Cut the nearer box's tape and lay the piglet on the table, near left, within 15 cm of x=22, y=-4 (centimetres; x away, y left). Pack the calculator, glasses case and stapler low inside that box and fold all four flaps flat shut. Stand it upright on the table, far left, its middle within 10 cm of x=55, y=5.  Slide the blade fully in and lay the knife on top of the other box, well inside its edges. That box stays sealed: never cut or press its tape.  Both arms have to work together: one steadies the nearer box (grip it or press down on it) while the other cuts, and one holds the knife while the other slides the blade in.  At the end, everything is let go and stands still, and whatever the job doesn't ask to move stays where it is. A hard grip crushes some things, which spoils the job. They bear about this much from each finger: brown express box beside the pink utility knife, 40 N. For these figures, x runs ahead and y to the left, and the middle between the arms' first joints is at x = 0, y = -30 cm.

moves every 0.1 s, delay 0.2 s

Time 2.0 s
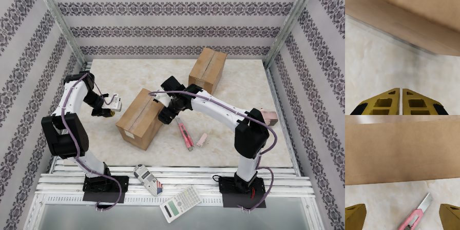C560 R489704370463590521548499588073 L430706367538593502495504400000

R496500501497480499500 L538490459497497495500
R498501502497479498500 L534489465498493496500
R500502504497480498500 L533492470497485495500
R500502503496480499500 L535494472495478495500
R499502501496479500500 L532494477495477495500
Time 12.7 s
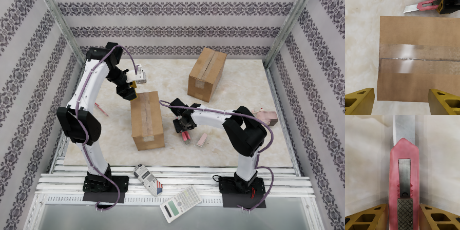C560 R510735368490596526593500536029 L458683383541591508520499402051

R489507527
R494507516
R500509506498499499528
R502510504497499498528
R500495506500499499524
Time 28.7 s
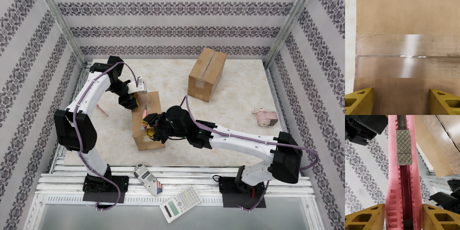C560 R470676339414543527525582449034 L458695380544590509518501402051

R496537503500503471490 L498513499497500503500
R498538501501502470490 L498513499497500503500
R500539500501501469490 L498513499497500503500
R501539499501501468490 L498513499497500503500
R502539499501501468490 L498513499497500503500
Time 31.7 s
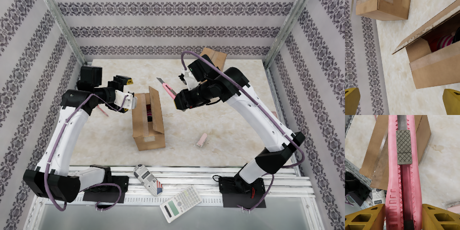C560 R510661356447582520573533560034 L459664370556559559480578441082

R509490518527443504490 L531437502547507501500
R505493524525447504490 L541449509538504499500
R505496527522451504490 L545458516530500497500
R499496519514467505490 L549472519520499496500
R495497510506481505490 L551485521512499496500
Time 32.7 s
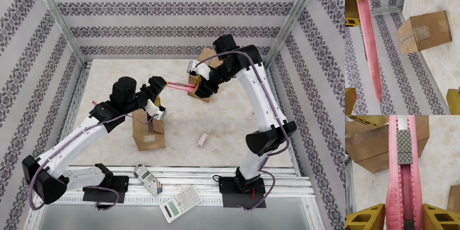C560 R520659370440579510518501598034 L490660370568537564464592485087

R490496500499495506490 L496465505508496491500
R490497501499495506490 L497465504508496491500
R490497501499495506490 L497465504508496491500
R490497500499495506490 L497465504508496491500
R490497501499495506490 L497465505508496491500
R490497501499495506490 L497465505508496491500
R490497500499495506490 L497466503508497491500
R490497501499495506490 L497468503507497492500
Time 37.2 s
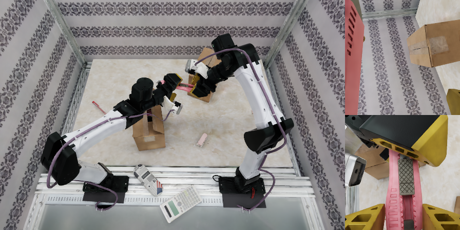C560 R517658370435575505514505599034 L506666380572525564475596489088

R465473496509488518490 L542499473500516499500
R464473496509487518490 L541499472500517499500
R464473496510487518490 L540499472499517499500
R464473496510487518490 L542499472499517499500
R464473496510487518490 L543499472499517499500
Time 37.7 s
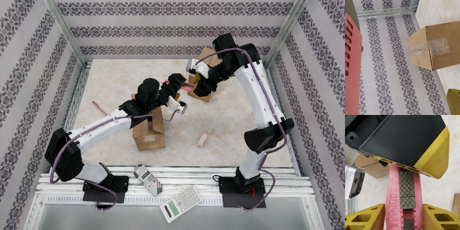C560 R518658371435576506515505599034 L509666381571526566475596489088

R465473496510487518490 L540499472499517499500
R464473495510487518490 L537499472499518499500
R465473495510487518490 L535499472499518499500
R465473495510487518490 L534499473499518499500
R465473495510487518490 L534499473499518499500
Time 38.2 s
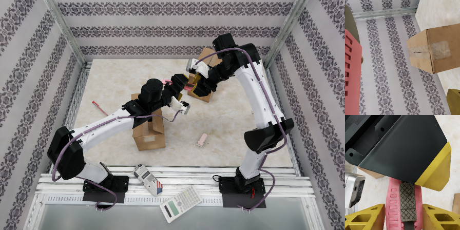C560 R518658371435576506515505599034 L512667381571526566475596489088

R465473495510487518490 L534498472499518498500
R464474495510487518490 L534499472499518498500
R465473495510487518490 L534499472499518499500
R476482495507490511490 L522498471499519499500
R488491494504494504490 L511497470498520499500
R495496495503497501490 L498497471497520500500
R503501496502499497490 L485497471496520501500
R502499501503500498490 L467491462494515500500
R502498507504503499490 L452484455492508500500
R508505528502519496490 L449485460482496494500
R513513548500535493490 L454486470473488489500
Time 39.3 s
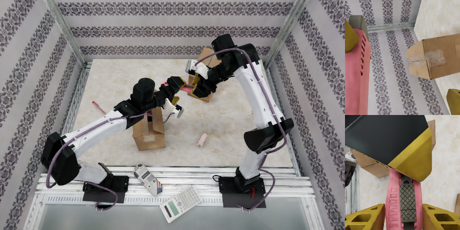C560 R517659370435576504514506599034 L505665372579528554474596488088

R520521561498545491490 L466498482463483485500
R525528566496550490490 L472509490457479484500
R529531569496551490490 L476507495454476482500
R530534571496552490490 L477497497455472480500
R533534570498553491490 L478490500455469478500
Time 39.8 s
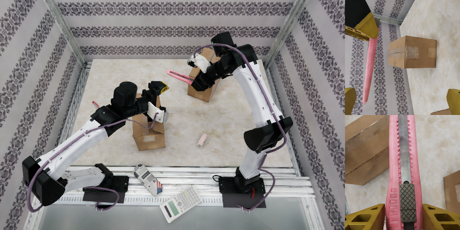C560 R521663385447581525552508585034 L492667364573542554490585448088

R535530568500554492490 L479494501455468478500
R538524567503554493490 L480500503454466479500
R541522567505554494490 L480505503453465480500
R543520566507554494490 L481504502455463481500
R545519564508554493490 L480501502456462481500
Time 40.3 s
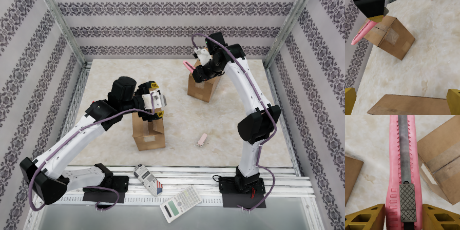C560 R529677403471588538587508548034 L487667363566554552526549417088

R544517563509552494490 L481501501458460481500
R543517562510549494490 L480501501459459482500
R534511543508534494490 L481502499460458483500
R525505522505520494490 L481502499460457484500
R519499506503512494490 L482501499461456485500
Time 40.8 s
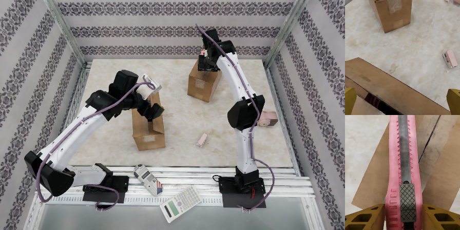C560 R540687428499587550600505493034 L482671364554571545570491430088

R515494504504509495490 L482502498461456486500
R514494505504508495490 L484501500463457486500
R513494505504507495490 L485499501464458486500
R513494505504507494490 L487510501470465488500
R513495505504507494490 L488522500476472491500
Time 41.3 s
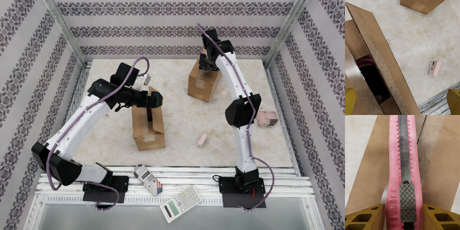C560 R541688428502587549599504489034 L477673366545582536589460478088

R513495505504507494490 L492519497484482494500
R514497505504507494490 L495513496489490496500
R514497505504507494490 L499501499495495496500
R514497505504507494490 L499499500497496497500
R513497505504507494490 L499499500498497498500
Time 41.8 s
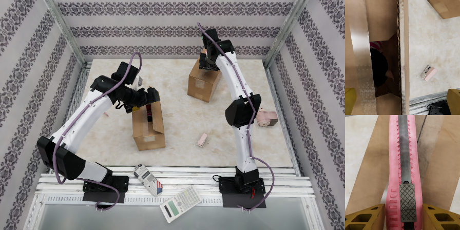C560 R541688428502587549599504489034 L474679366542586528587453513088

R513497505504507495490 L499499500498498498500
R512496505504506495490 L499499500498498498500
R511496505504505496490
R510495505504505496490
R510495505504505496490
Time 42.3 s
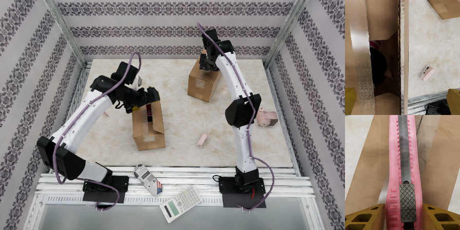C560 R542688428504587549599503487034 L474679366543586528587452514088

R510493505504505496490
R510493505504505496490
R510493505504505496490
R510493505504505496490
R510493505504505496490
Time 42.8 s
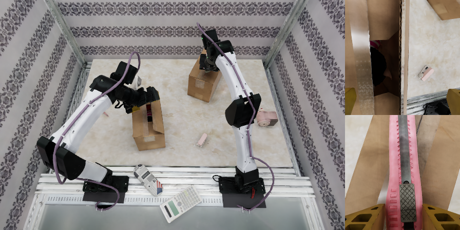C560 R542689428504587549599503487034 L474679366544586528586451516088

R509493505504504496490
R506495504503503497490
R504497503502502498490
R502498502
R502499502
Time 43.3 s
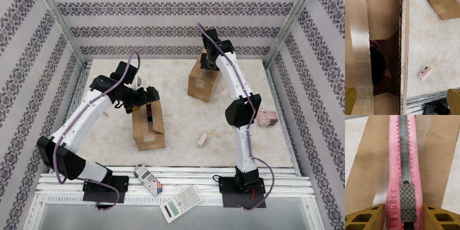C560 R544687429508586551599500484034 L474679366544586528586451516088

hold
hold
hold
hold
hold
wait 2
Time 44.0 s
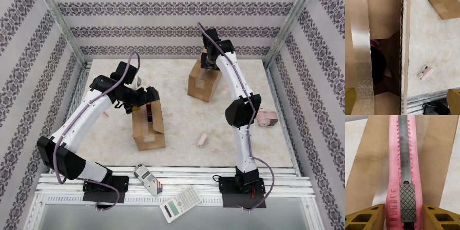C560 R545687429509585551599500484034 L474679366544586527586451517088

hold
R497510505503498501490 L503509504502500500500
R495520510505496502490 L507518508504500499500
R498523504503496501490 L508526506503499499500
R499507501504497502490 L509528504502499500500
R499499500503497502490 L513515506503499499500
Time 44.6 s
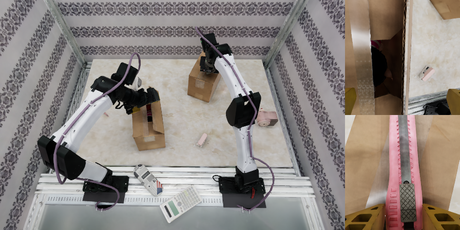C560 R545694430510586550599498483034 L474683366543586526586452517088

R499500498500497501490 L518505507504499499500
R499500497499497501514 L521502507504500500500
R499500496499497501514 L521502506503500501500
R500502491497497500512 L518495507504499501500
R502505486494497499500 L516486508505499501500
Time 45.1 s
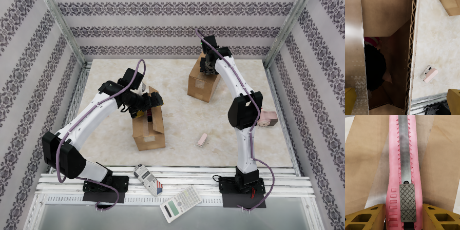C560 R545695431509585552599500483047 L479689365543587523586453519088

R501484481494499500500 L518476510505498500500
R500464476494500501500 L519473508504498501500
R495466461493505505500 L526476507502498501500
R490487446491510507500 L532481507502498502500
R491524423481512507505 L539490509502498502500
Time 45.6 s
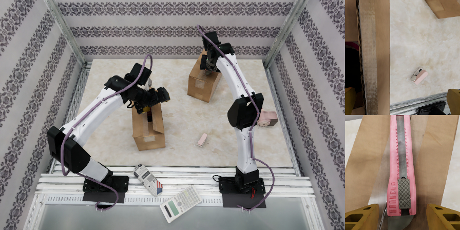C560 R545683429508583556598503481047 L487681369544586527585450518088

R487529414481513508505 L544497510503498501500
R487521414484514509505 L541508509503499501500
R487516416486515511500 L538515509503499500500
R486517418486515512500 L524516505502499502500
R486521417485515512500 L514515503502500503500
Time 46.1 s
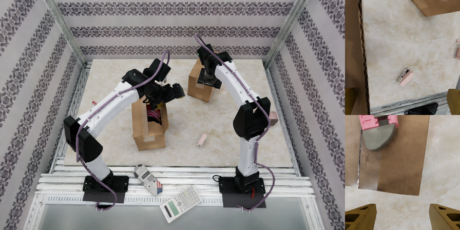C560 R543695404512593534594500467053 L501681371543587525586452518088

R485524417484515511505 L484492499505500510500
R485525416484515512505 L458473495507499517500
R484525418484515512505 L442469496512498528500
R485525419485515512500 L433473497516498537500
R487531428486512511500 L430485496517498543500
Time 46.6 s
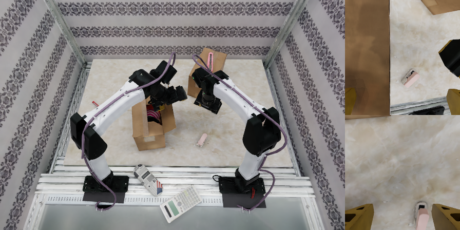C560 R539705374508598516587501450058 L500682370535590525590460518088

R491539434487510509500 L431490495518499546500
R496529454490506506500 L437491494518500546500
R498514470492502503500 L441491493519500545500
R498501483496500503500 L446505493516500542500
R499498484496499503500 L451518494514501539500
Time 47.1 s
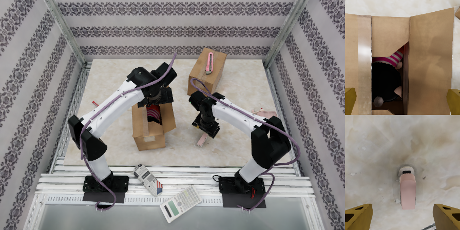C560 R537719353503600502580499440060 L479680371488589543598504518088

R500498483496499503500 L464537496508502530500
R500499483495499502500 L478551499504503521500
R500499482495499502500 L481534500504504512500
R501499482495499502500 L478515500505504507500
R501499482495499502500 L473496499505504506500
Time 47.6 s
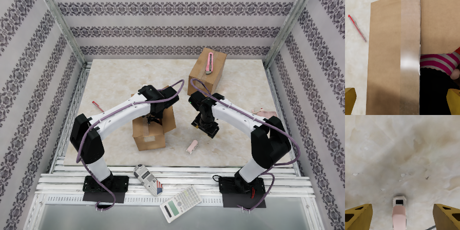C560 R536719353503600503580500440060 L465697367459580543591537517088

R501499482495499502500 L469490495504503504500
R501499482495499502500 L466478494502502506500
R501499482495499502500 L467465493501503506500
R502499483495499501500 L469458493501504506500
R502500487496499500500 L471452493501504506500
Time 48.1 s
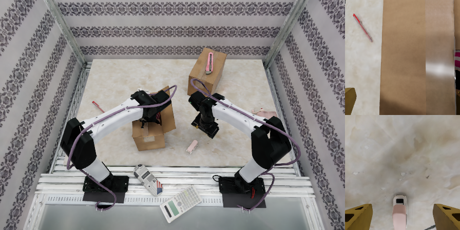C560 R536718352501600503580501440060 L457697365458579545591539516088

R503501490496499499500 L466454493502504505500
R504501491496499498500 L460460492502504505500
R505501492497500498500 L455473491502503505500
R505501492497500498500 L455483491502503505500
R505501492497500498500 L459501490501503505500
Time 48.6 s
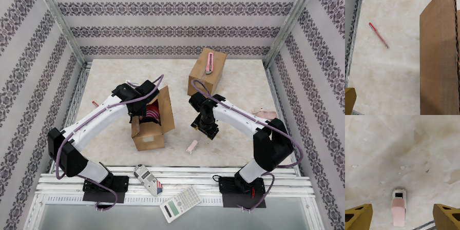C560 R535718351499600502580502440060 L448684366460578548592537516088

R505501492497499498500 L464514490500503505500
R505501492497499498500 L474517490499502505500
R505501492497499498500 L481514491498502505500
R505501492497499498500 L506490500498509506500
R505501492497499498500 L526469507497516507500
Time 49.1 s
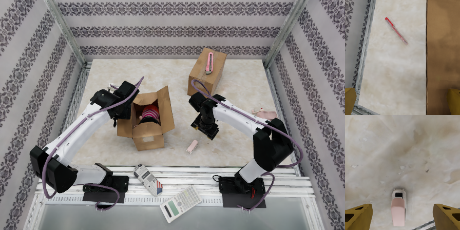C560 R535718351499600502580502440060 L433685361457578546590540516088

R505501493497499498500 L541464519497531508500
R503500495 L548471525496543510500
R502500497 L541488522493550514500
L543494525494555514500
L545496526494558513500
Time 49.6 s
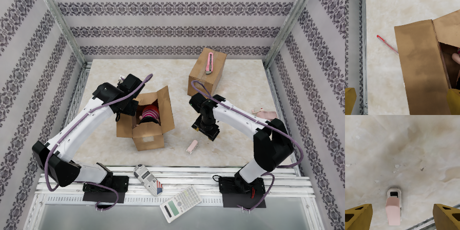C560 R536718349501600499580499440060 L444677367469579553587546484088

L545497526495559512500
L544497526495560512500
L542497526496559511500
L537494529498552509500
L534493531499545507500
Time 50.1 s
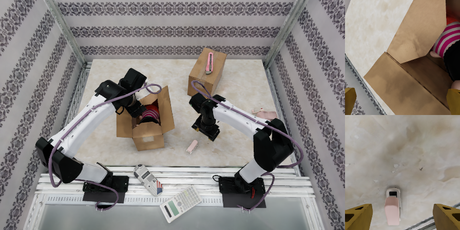C560 R536718349501600499580499440060 L458679373496585553549548428088

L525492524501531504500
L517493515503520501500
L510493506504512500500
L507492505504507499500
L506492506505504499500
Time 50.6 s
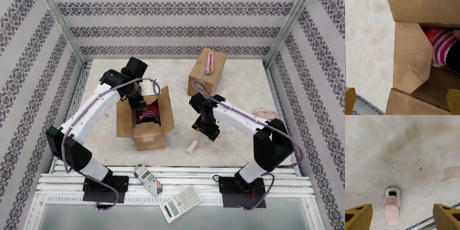C560 R536718349501600499580498440060 L464680379508587548519546413088

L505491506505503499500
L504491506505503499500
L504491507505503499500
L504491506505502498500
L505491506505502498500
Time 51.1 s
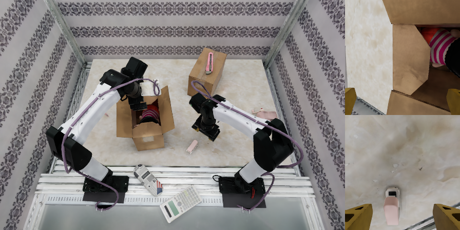C560 R536718349501600499580498441060 L465680379509588547516546413088

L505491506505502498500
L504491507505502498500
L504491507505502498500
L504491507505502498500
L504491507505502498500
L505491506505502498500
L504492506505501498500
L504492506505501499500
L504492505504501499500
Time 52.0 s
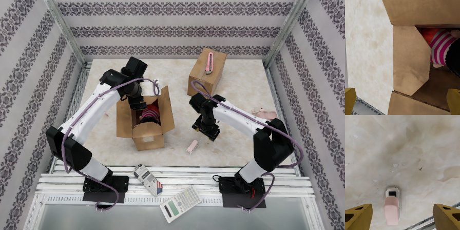C560 R536718349501600499580498441060 L465680380510587548515546413088

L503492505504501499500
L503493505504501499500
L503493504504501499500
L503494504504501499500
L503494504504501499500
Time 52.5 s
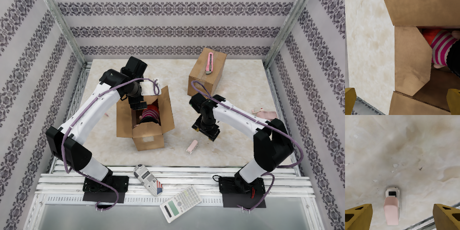C560 R536718349501600499580498441060 L465679380510587548515547413088

L503494504504501499500
L503494504504501499500
L503494504504501499500
L503494504503501499500
L502495502
L501496501
L501497501
R511500487500482499500 L502513509505501498500
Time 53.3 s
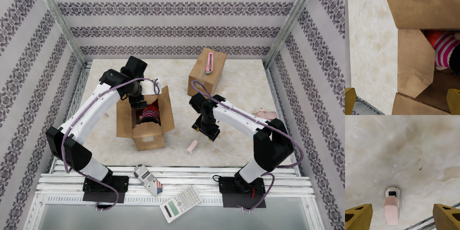C560 R536718349501600499580498441060 L466678381511586550515548414088

R522500474500463498500 L502530517508502496500
R527499466500453498500 L500551511505501498500
R525497468500450498500 L498557504502501499500
R520499475500451497500 L498536508502501499500
R517501480500451495500 L497515515502502499500
R512501487501451495500 L495501524501501499500
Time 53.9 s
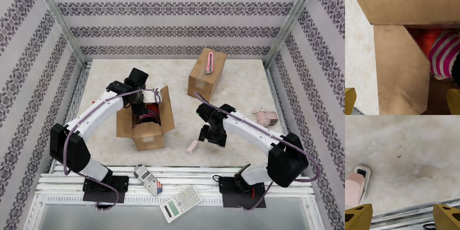C560 R544718338501600499598499479060 L465696382510586549514548413088

R509501492501451494500 L493503526498500500500
R503500498502452494500 L495491517496501501500
R500501502502452494500 L497478504496501501500
R495501507502452494500 L498467503496502501500
R492501511502452494500 L497466506496502501500
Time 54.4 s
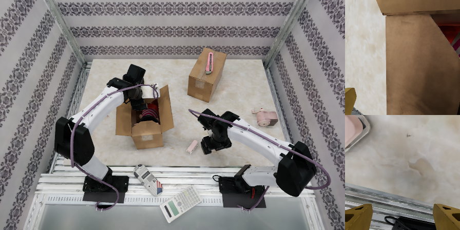C560 R546718331504600500590497543060 L463694391511585551515550414088

R488501514502451494500 L494476517494501501500
R484500517502451494500 L491487523493501502500
R479498521502452496500 L490501530492501502500
R477497522502452496500 L490509533493501502500
R476497522502452496500 L491517524492500502500
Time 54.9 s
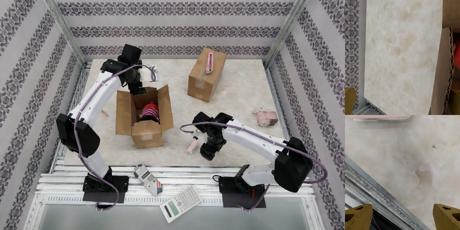C560 R543719330509600501551495586060 L462678403513582555516554417088

R476498521502451497500 L492522514491500502500
R476498520502451497500 L500509480488500499500
R475499520502451497500 L506493452485501496500
R473499520502451496500 L515488429479503489500
R473500521502452496500 L520481416475502481500
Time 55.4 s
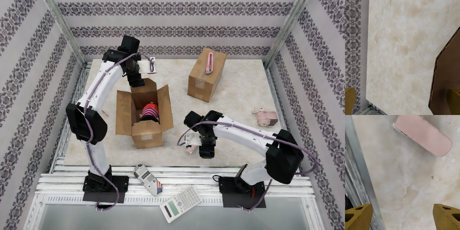C560 R537718333511599503494497600060 L460682409512586550516548413088

R473500520502452496500 L525482410472503475500
R473500520502452496500 L526491409468503472500
R473500519502454497500 L524502410464503472500
R472500518501456497500 L522511410460503473500
R478500516502472498500 L520513414461503474500
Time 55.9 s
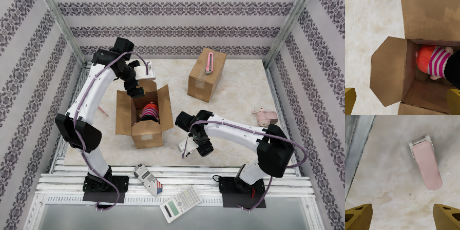C560 R530718335512599508440501580060 L467674384537589527519521404088

R483501514503486499500 L517511419463502474500
R489501512504495500500 L514522430467500479500
R490501512504498500500 L512533441470500484500
R490501512504498500500 L508548457473498491500
R490501511504499501500 L506556473477497497500
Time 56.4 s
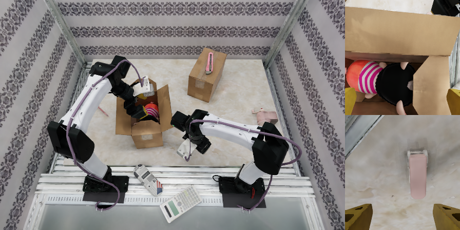C560 R527718337512599509424503565060 L472682361557582495515483403088

R490501511504499501500 L506539474484497498500
R490501511504499501500 L507522470488497499500
R490501511504499501500 L507507463489497499500
R490501511504499501500 L507497457490498499500
R490501511503499500500 L506479456490498499500
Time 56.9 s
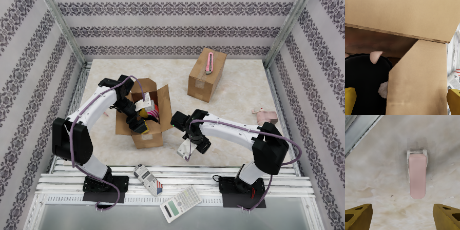C560 R527718337512599509424503565060 L472699351559579481518465408088

R491501511503499500500 L505468456489498499500
R490501511503499500500 L504462458488498500500
R491501511503500500500 L504458459488498500500
R491501511503500500500 L506460455489497500500
R491501510503500500500 L506466449489497500500
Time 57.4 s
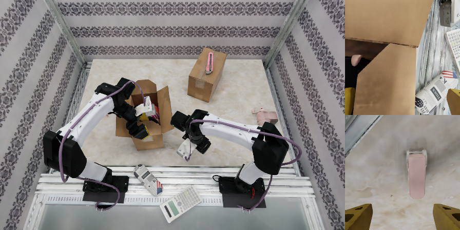C560 R527718337512599509424503565060 L474691343560578483518466408088

R491501511503500500500 L506478444489498500500
R491501511503500500500 L505488446490498500500
R491502510503500500500 L501500451489499502500
R491501510503500500500 L496512457488500504500
R491501511503500500500 L490502491490494506500
